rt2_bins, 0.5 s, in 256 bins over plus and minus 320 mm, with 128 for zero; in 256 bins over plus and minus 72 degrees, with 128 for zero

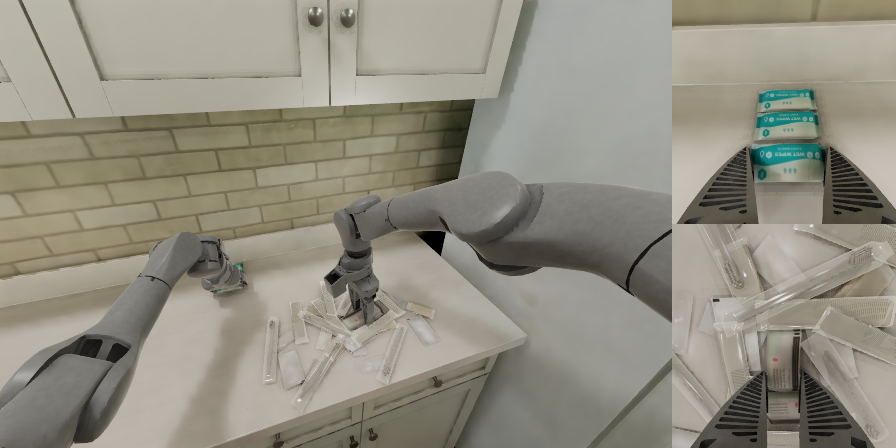R 613 -48 16, 7 -10 -99, 83 55 0, 43. L 732 388 17, 57 19 -80, 31 -95 0, 95. Base. Camera 52 22 651, 86 1 -50, 1 -100 -1

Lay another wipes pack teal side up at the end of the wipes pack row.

0 128 128 128 128 128 127 193 128 128 128 128 128 128 8 128 128 128
